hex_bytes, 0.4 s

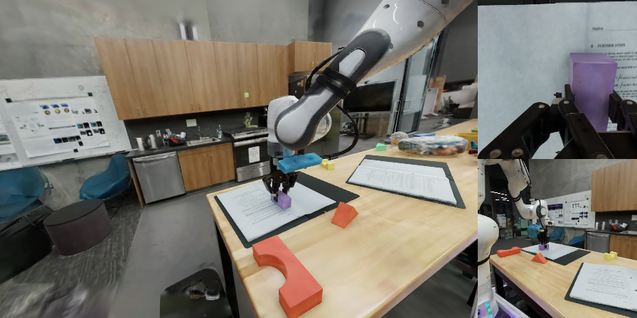R 120 325 527, -3 100 2, -92 -2 -39, 31. Camera 369, -3 30 95, 100 10 0

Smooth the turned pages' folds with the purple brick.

5138007FD7F780A7F8FF8
